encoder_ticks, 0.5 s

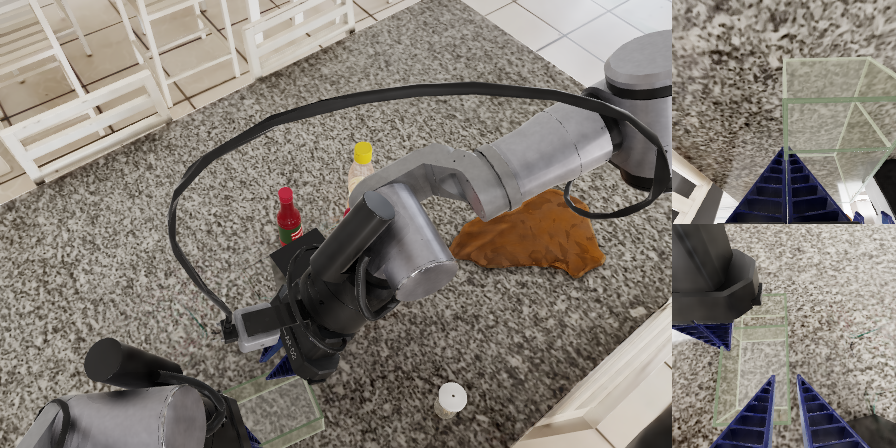R joints -73 -15 83 -74 -66 36 -91, 346 187 106, 11 62 -78, 98 -18 0, 24. L joints -30 68 -52 -101 79 57 -23, 276 249 63, -4 -24 -97, 99 -17 0, 3. Camera 121 230 770, 46 -30 -84, -55 -83 0
1213,1878,2994,1210,1295,2455,1009,24,1707,2825,1457,904,2944,2698,1791,3

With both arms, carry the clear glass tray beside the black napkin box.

1222,1804,2957,1094,1438,2495,1201,36,1635,2767,1461,1025,2985,2749,1853,0
